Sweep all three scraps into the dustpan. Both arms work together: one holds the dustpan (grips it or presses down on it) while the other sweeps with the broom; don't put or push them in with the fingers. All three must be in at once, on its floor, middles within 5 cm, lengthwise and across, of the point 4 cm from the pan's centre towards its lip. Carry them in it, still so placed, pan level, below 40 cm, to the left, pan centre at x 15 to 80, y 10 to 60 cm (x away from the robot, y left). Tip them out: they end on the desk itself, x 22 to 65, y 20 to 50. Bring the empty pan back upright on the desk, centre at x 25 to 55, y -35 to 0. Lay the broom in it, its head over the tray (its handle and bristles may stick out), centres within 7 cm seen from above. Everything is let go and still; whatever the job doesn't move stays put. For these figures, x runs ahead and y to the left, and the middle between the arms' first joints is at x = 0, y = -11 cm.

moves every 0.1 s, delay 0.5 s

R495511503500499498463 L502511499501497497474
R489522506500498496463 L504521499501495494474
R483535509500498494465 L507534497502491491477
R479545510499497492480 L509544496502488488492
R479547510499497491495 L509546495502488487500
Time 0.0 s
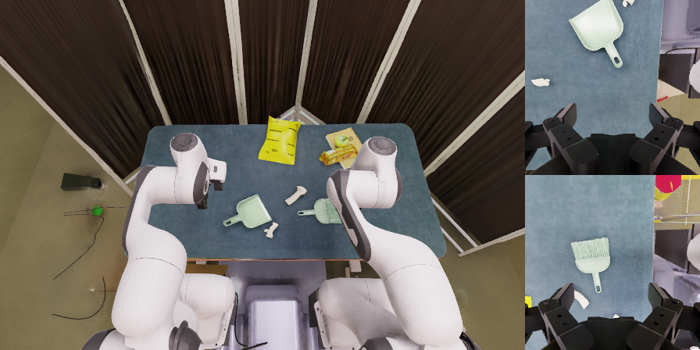C562 R578738353500600499495499400085e574654234 L453738356500600501497501400085e449655237

R480548511498497490500 L509547494501487487500
R481548512499497490500 L510547495501487487500
R482545512499498491500 L510545496501487487500
R482546512499498491500 L511546497501487487500
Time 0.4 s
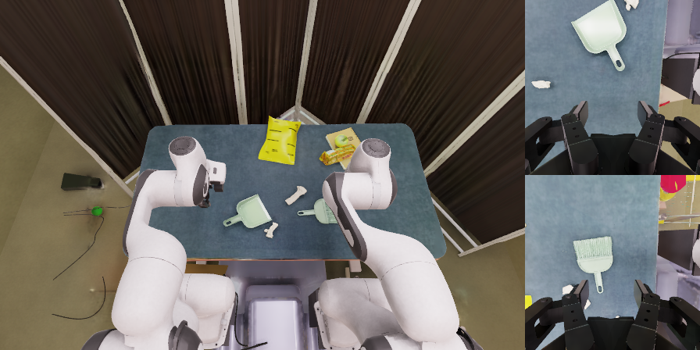C562 R573746355504600501497501400048e573653238 L454745356506600504503504400059e448655237

R481547512499497491500 L512548497501487487500
R482545511499497491500 L512546497501489487500
R481547511499497491500 L512547497501489487500
R481548512499497491500 L511548497501490487500
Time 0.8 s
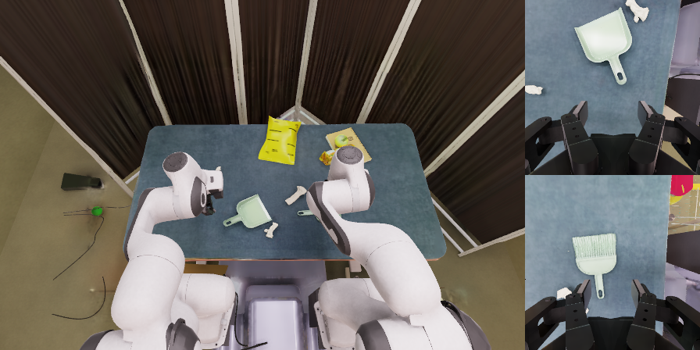C562 R568756358511599501500501400048e572650246 L456755355516598507513505401060e447654238

R482545513499498492500 L510546497500491488500
R483543514499498493500 L508546496500491490500
R485539515499498494500 L507542496499492491500
R486534515499499495500 L503539496499493494500
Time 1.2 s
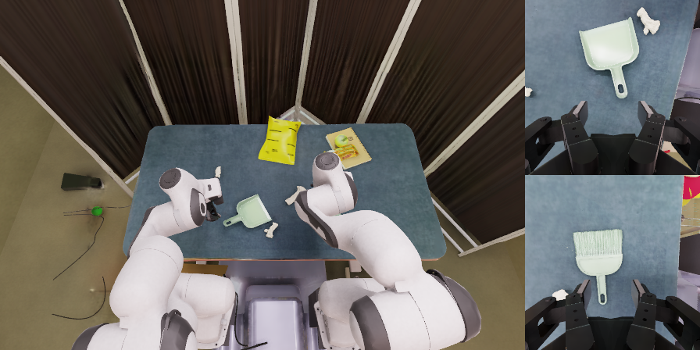C562 R561770361521598502503501400048e569647260 L459768354529595514528506404060e444652243

R488530513499499496500 L501535497499494496500
R490525512499499497500 L501529497499496497500
R492521510 L501524498499497498500
R494518509500500498500 L500520499499497498500
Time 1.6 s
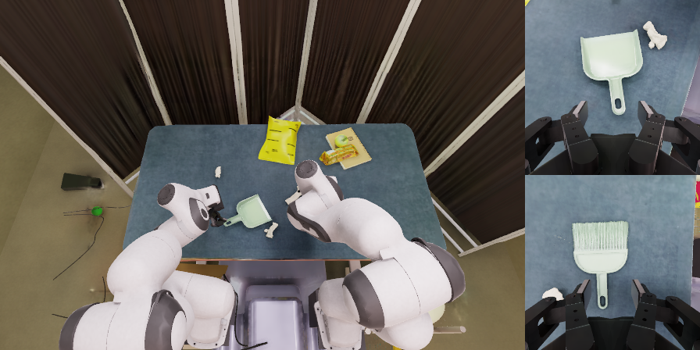C562 R556781363528596503506501400048e568646273 L462779354540590519537503407060e440649253

R495515508 L500517501499497499500
R495514507500500498500 L499515502499498499500
R495514507 L499515502499498499500
R495514507500499498500 L498515502e510497530
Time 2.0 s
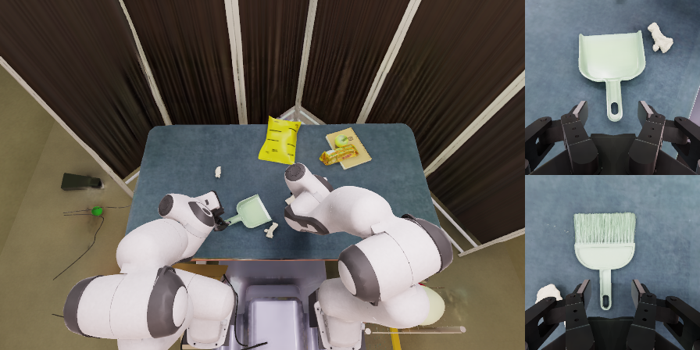C562 R553787365531595502508500400048e567647283 L463785352543588521542502409060e440647262

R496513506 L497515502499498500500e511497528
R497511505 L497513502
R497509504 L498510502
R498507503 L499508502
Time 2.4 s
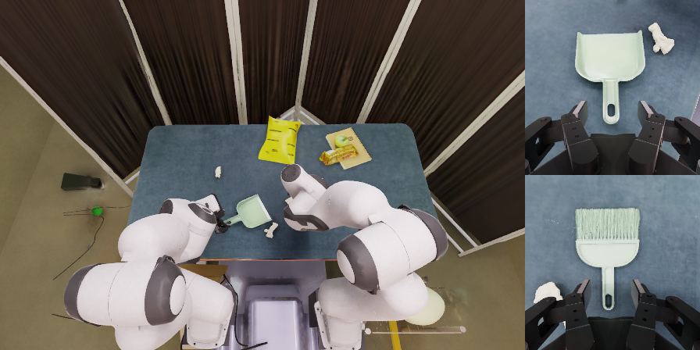C562 R552790366533594503508500400048e567648288 L464788352545586523544501410060e439647267

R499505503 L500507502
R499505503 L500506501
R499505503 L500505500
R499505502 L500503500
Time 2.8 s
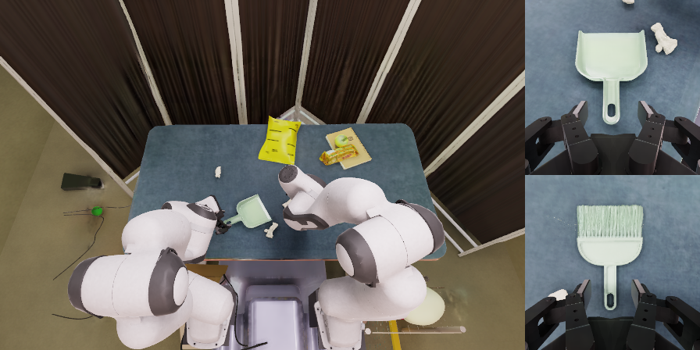C562 R551791367534594503509500400048e567649290 L464790352545586524545501411060e440646270

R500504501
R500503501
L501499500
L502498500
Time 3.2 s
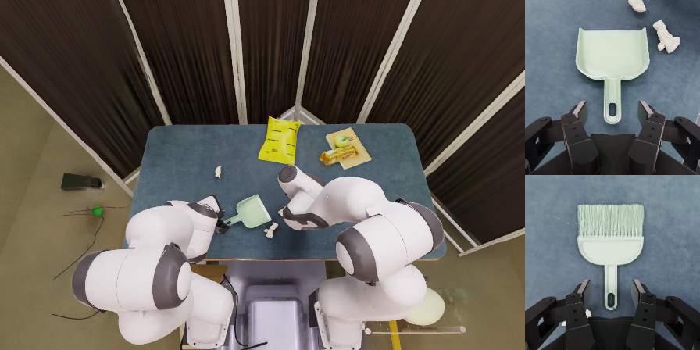C562 R551792367534594503509500400048e567649291 L463791353544587523545500411060e442646272

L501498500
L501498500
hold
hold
